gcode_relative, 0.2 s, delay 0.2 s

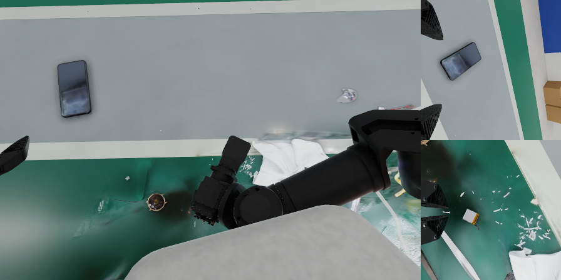R 235 21 22, 1 0 -100, -43 -90 0, 10. L 383 438 207, 76 -31 -57, -38 -93 1, 92. Camera 153 28 851, 30 0 -95, 0 -100 0

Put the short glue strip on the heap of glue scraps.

T1 G91 G1 X-0.3 Y-0.3 Z-1.8 A0.0 B0.0 C0.0 S10.1
